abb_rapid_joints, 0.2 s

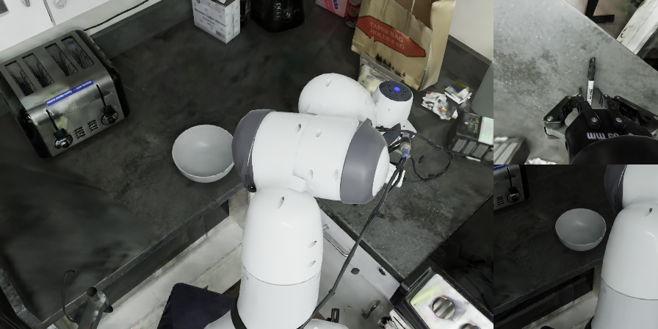R joints 14 27 -26 -122 20 145 -22, 561 -118 16, -1 0 -100, 8 100 0, 36. Camera -195 -4 1112, 54 15 -83, 26 -97 0
MoveAbsJ [14.3,26.9,-25.7,-121.7,20.3,145.3,-22.4], vmax, fine, tool0;
g_MoveTo 36.0;

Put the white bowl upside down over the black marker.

MoveAbsJ [15.8,23.6,-27.5,-121.8,17.9,142.3,-20.6], vmax, fine, tool0;
g_MoveTo 35.1;
